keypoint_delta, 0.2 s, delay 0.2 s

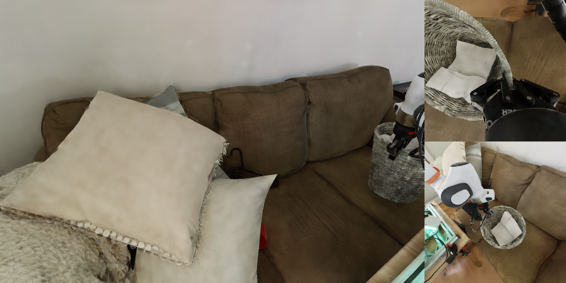R 754 545 755, 18 98 8, -85 19 -49, 8. Camera 853, 3 57 82, 100 -6 0

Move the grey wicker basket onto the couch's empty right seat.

R591521572490501501505498508
